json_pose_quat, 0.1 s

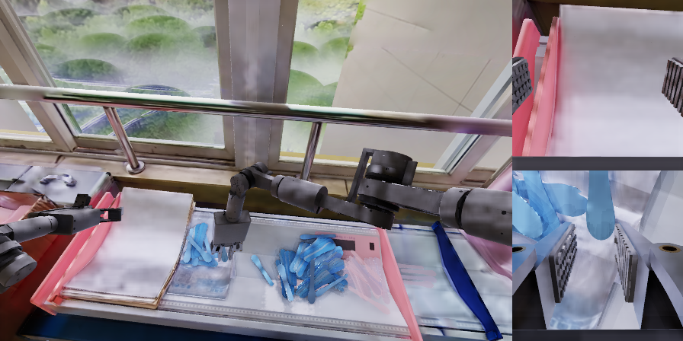R 431 98 10, -6 16 -99, 26 -95 -17, 26. L 480 440 160, 72 1 -69, 0 -100 -1, 81. Base. Camera 58 4 747, 72 1 -69, 4 -100 3
{"right": {"position": [0.431, 0.098, 0.010], "rotation": [0.084, -0.987, -0.133, 0.017], "gripper": 0.026}, "left": {"position": [0.480, 0.440, 0.160], "rotation": [0.005, -0.921, 0.003, -0.391], "gripper": 0.081}, "base": [0.000, 0.000, 0.000]}

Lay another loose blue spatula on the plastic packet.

{"right": {"position": [0.429, 0.093, 0.045], "rotation": [0.087, -0.987, -0.133, 0.015], "gripper": 0.028}, "left": {"rotation": [0.004, -0.920, 0.003, -0.391]}}
